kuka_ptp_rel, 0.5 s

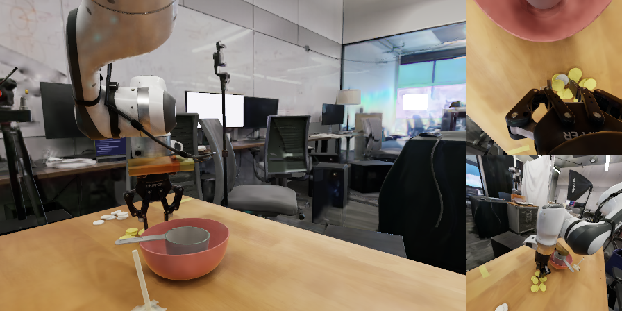R joints -32 62 59 -106 -68 124 -9, 569 229 29, 0 -1 -100, -93 36 0, 40. Camera 260 -366 285, 69 71 -14, 72 -69 -2

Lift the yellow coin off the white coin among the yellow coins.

PTP_REL {A1 0.05, A2 -0.34, A3 -0.23, A4 -0.15, A5 0.31, A6 0.26, A7 -0.18}
GRIP(39.3)
